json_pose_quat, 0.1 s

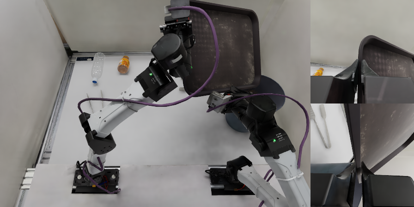R 251 -251 330, 92 30 -26, 34 -25 91, 7. L 341 -43 561, 98 0 21, -5 -98 20, 7. Camera -179 21 945, 52 2 -86, 0 -100 -2
{"right": {"position": [0.251, -0.251, 0.330], "rotation": [0.266, 0.569, 0.552, 0.548], "gripper": 0.007}, "left": {"position": [0.341, -0.043, 0.561], "rotation": [0.082, 0.626, 0.065, 0.773], "gripper": 0.007}}

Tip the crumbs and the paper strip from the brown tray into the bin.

{"right": {"position": [0.247, -0.254, 0.345], "rotation": [0.302, 0.574, 0.600, 0.467], "gripper": 0.000}, "left": {"position": [0.346, -0.014, 0.534], "rotation": [0.085, 0.676, 0.103, 0.725], "gripper": 0.000}}
